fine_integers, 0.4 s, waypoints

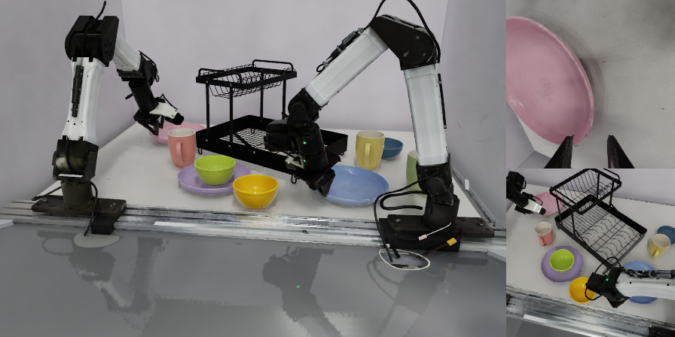R 137 -166 33, 33 -26 -91, -64 65 -41, 3. L 496 372 66, 43 -11 -90, -86 24 -44, 33. Camera -853 -112 498, 92 11 -38, 12 -99 0
13745,-16596,3348,-11053,26623,-5482,271,49584,37185,6616,-17075,22326,-5182,3318

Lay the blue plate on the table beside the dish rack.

13451,-17897,2457,-11175,26837,-6154,0,49442,37124,6509,-17192,22322,-5270,3358
